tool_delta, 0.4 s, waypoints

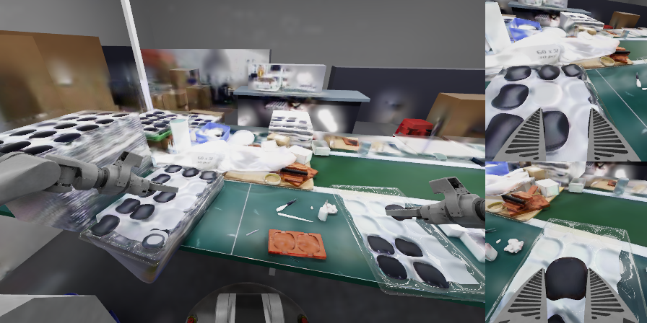R 580 518 534, -13 70 71, 98 0 18, 74. L -294 470 613, 45 62 64, 86 -11 -49, 83. Base. Camera 613, 0 50 87, 100 0 0

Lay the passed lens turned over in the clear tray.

R487511515496494504488 L495483500507500504501 B500500500
